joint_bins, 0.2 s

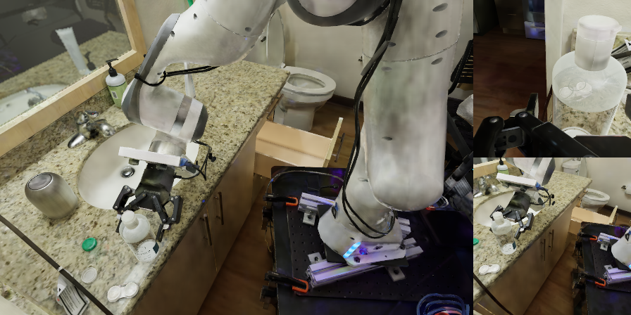R joints -13 19 0 -133 77 106 28, -111 502 80, -92 16 -35, 17 99 0, 88. Camera -356 276 608, 68 4 -73, 6 -100 0

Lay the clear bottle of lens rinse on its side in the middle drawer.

128 127 128 127 128 128 127 140
